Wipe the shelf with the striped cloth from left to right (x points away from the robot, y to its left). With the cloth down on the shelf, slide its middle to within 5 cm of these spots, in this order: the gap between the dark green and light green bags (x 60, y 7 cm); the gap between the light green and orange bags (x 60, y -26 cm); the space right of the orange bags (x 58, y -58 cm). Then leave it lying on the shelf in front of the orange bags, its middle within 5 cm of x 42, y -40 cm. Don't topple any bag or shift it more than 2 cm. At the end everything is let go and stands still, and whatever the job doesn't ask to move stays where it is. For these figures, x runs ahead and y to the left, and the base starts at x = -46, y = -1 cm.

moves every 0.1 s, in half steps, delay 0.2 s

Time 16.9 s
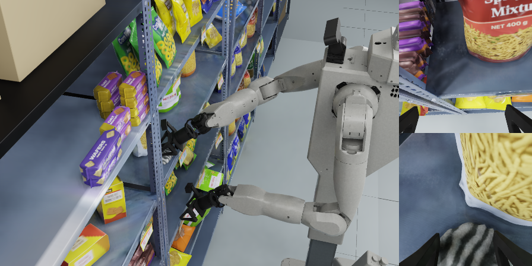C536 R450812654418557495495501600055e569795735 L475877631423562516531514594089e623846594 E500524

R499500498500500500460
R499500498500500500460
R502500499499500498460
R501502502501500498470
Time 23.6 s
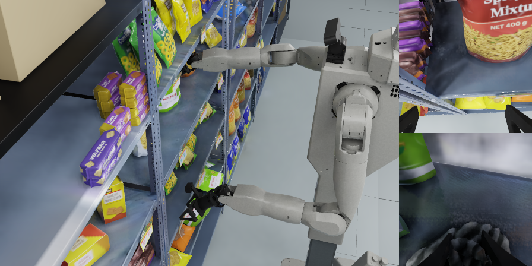C536 R442813793418557502504501600030e598779787 L475877631423562516531514594089e622846594 E500524

R605510518499516498490
R619512522501518498490
R626510526501518498490
R627506528499518498490
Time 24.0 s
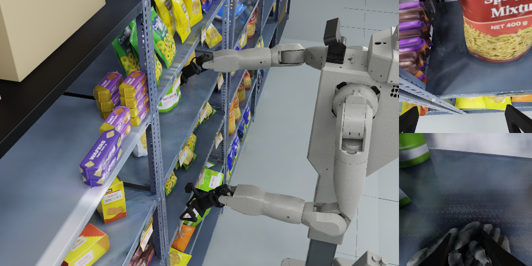C536 R456813794418556510513502599030e609781794 L475877631423562516531514594089e623846594 E500524

R623504535499520498490
R618502543501520498490
R606502563501520498490
R596498581501520498490
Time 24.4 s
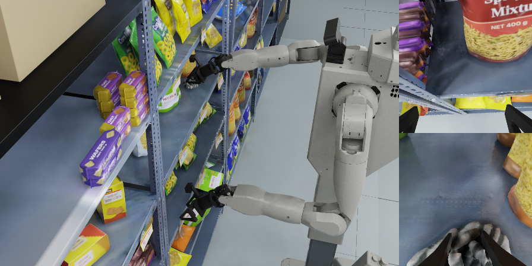C536 R482813801421557522528502596030e632780803 L475877631423562516531514594089e623846594 E500524

R581496600501520498490
R569496611502518499490
R553494618500518500490
R543494621500518500490
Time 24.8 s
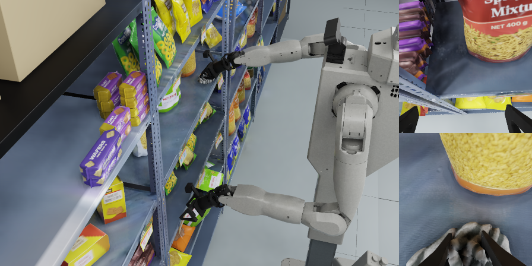C536 R497813817424558531539501592030e646775808 L475877631423562516531514594089e623846594 E500524

R530494625502518499490
R517492624500516500490
R494492624500516500490
R477492621502514499490
